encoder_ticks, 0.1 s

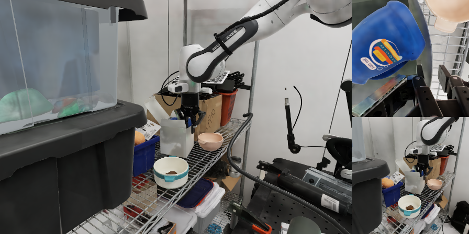R joints -37 48 32 -92 -30 130 -93, 671 -117 124, -2 1 -100, -99 -17 2, 27. Camera 185 579 453, 60 -74 -30, -78 -63 0
1629,2590,2415,1000,1702,3524,985,27

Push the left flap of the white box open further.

1628,2581,2415,997,1702,3530,990,26
